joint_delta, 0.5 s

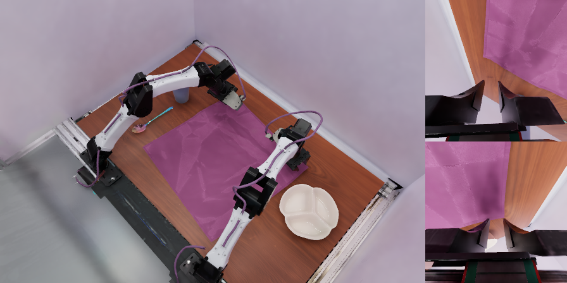R joints 10 144 130 -57 7 -73, 554 -260 38, 32 -6 -94, 93 -14 33, 33. L joints -17 139 129 -50 -6 73, 573 187 85, 49 -4 -87, -87 -4 -49, 30. Camera -99 -430 1192, 36 36 -86, 71 -71 0

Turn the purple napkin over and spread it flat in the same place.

R500500500500500500501 L490587544591500585501
